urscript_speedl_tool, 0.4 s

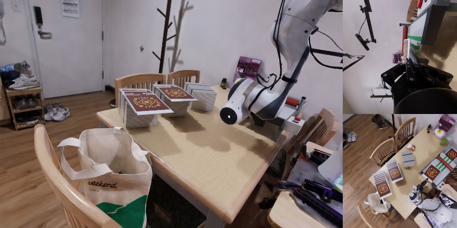R 474 265 862, 64 2 77, 1 100 -3, 4. Camera 439, 7 42 90, 99 -15 0

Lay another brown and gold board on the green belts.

speedl(in_tool([0.025, 0.052, 0.072, 0.01, 0.12, 0.00]), a=5)
rq_move(255)
